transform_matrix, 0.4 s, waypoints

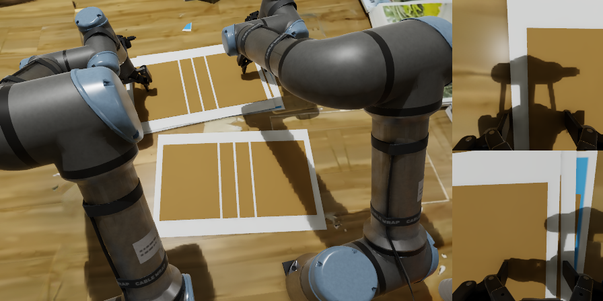R 710 -272 19, 0 13 -99, 1 -99 -13, 79. L 706 148 10, 0 -13 -99, 1 -99 13, 79. Camera 0 -7 852, 45 -11 -89, -21 -98 1
right matrix: 1.000 0.013 0.001 0.710 0.013 -0.992 0.125 -0.272 0.003 -0.125 -0.992 0.019; gripper: 0.079
left matrix: 1.000 0.012 0.001 0.706 0.012 -0.992 -0.128 0.148 -0.001 0.128 -0.992 0.010; gripper: 0.079

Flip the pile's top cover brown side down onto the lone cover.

right matrix: 1.000 0.013 0.000 0.711 0.013 -0.992 0.125 -0.271 0.002 -0.125 -0.992 0.016; gripper: 0.080
left matrix: 1.000 0.012 0.000 0.706 0.012 -0.992 -0.128 0.148 -0.002 0.128 -0.992 0.008; gripper: 0.080
